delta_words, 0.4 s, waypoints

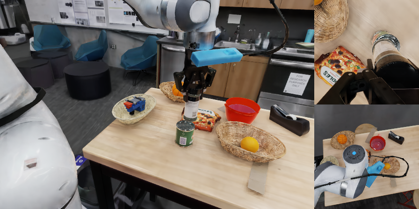R 124 295 578, 2 100 0, -93 1 -36, 52. Camera 482, 1 49 87, 100 -2 0

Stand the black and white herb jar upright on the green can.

R left 20 down 17 away 10 tipaway 1 cw 1 close 40
